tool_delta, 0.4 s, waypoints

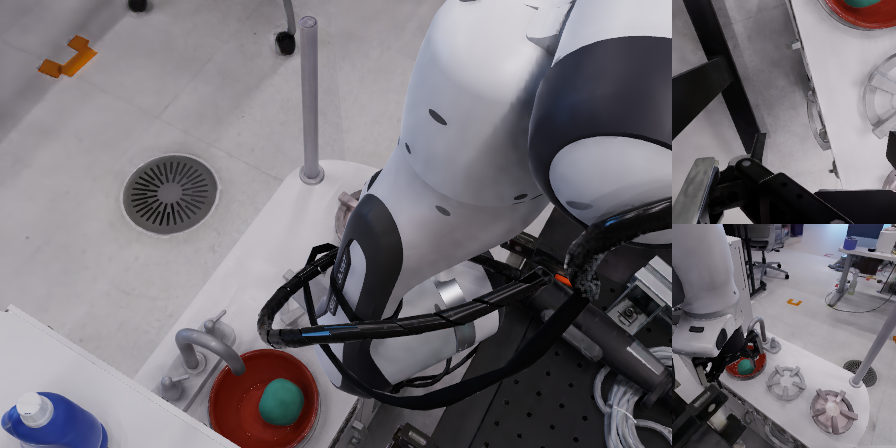R 65 918 380, 1 100 0, -68 1 74, 86. Camera 1088, 0 86 51, 100 0 0

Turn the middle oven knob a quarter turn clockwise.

done
